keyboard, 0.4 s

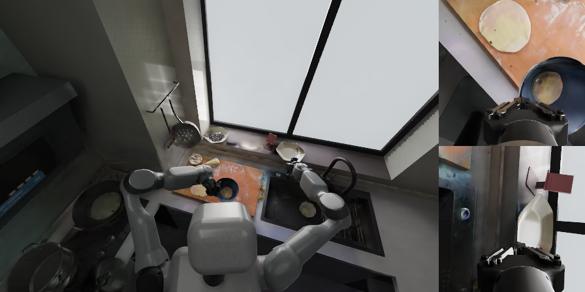R 508 1126 846, 16 65 75, 13 -76 63, 3. L -54 1112 563, 15 99 9, 83 -17 54, 4. Camera 1499, -2 74 67, 100 3 0

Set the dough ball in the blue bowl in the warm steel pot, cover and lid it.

R> a22 r5 s40 q3 x3 L> a32 r37 s33 x4
